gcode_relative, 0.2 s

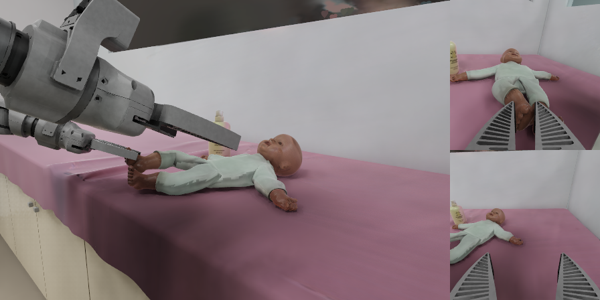R 329 -261 202, 92 0 -40, -1 -100 -1, 119. L 466 153 91, 68 -66 -31, -65 -75 16, 34. Camera 17 -610 275, 71 68 -20, 69 -72 0

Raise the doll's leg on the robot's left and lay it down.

T2 G91 G1 X-11.4 Y-16.9 Z-22.6 A-1.6 B-3.6 C3.8 S0.0
